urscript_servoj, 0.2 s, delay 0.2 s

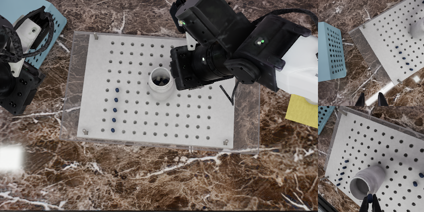R joints 53 107 86 -41 -10 35, 276 -28 128, 16 46 -87, 32 -86 -40, 5. L joints -38 74 65 -53 0 -4, 247 206 184, 37 -30 -88, -58 -82 4, 18. Camera 0 -4 875, 27 1 -96, 0 -100 -1
servoj([0.9292, 1.8751, 1.5054, -0.7191, -0.1671, 0.6169]) # right
rq_move(241) # right
servoj([-0.6564, 1.2844, 1.1416, -0.9249, 0.0054, -0.0612]) # left
rq_move(207) # left

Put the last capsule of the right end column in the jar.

servoj([0.9561, 1.8774, 1.5458, -0.6978, -0.2108, 0.6478]) # right
rq_move(253) # right
servoj([-0.6110, 1.2278, 1.1230, -0.9527, -0.0038, 0.0095]) # left
rq_move(208) # left
